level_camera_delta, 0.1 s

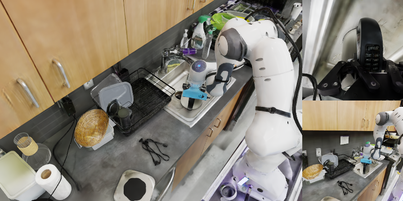R 267 1016 936, 9 94 33, -97 0 25, 51. Camera 1052, 0 76 65, 100 0 0

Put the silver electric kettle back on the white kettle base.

R500499498500501500459
